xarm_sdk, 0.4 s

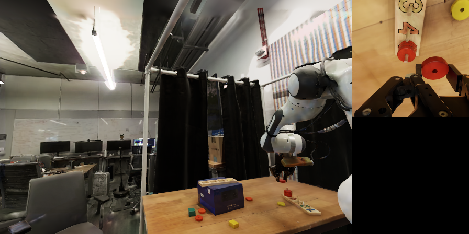R 511 -412 116, 29 -18 -94, 44 90 -4, 36. Camera -63 498 392, 91 -40 14, -39 -92 -4
arm.set_servo_cartesian([511.3, -412.0, 116.0, -177.5, 19.7, 154.7])
arm.set_gripper_position(372)

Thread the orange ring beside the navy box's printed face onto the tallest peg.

arm.set_servo_cartesian([518.9, -467.0, 91.4, -179.8, 19.8, 149.6])
arm.set_gripper_position(0)
